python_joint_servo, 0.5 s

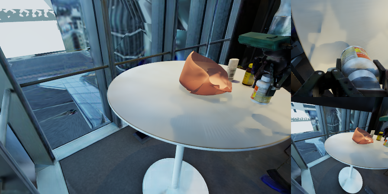R joints -2 -5 1 -151 2 145 117, 428 -2 101, 1 1 -100, 87 -49 0, 56. Camera 275 557 328, 74 -45 -50, -53 -85 -3
arm.servo_j([-0.031, -0.079, 0.022, -2.628, 0.034, 2.538, 2.050])
arm.gripper.move(0.056)

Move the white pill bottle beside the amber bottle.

arm.servo_j([-0.206, 0.140, -0.151, -2.372, 0.046, 2.492, 1.852])
arm.gripper.move(0.016)
